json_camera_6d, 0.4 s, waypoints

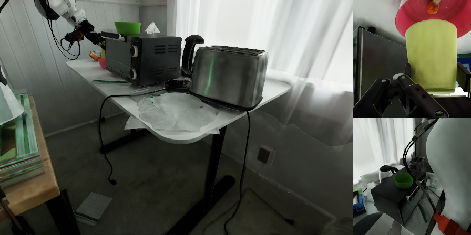R -408 -412 1006, 71 64 28, 7 -46 88, 61. Camera 258, 3 -87 -48
{"arm": {"position": [-0.408, -0.412, 1.006], "rotation": [-0.696, 0.612, 0.376, 0.071, -0.462, 0.884], "gripper": 0.061}}

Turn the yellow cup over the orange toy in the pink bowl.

{"arm": {"position": [-0.417, -0.416, 1.013], "rotation": [-0.662, 0.656, 0.362, 0.024, -0.465, 0.885], "gripper": 0.022}}
